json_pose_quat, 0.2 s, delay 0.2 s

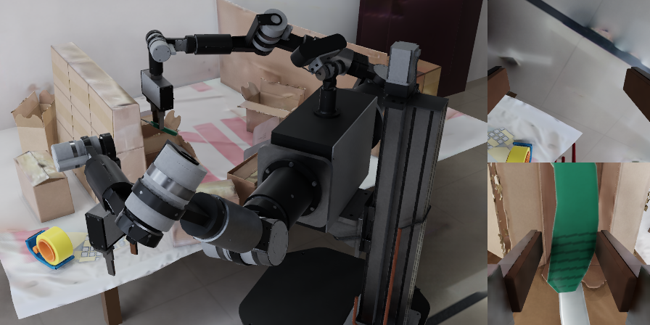R 687 -90 276, 7 -3 -100, -88 48 -8, 35. L 334 542 294, 0 0 -100, 0 100 0, 74. Base. Head -22 47. Camera -429 1372 1191, 41 -76 -51, -88 -48 0
{"right": {"position": [0.687, -0.090, 0.276], "rotation": [0.020, -0.510, 0.859, -0.032], "gripper": 0.035}, "left": {"position": [0.334, 0.542, 0.294], "rotation": [0.002, 0.002, -1.000, 0.002], "gripper": 0.074}, "base": [0.000, 0.000, 0.000], "head": [-0.390, 0.818]}

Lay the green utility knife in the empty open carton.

{"right": {"position": [0.683, -0.088, 0.217], "rotation": [0.022, -0.510, 0.859, -0.032], "gripper": 0.015}, "base": [0.000, 0.000, -0.001]}
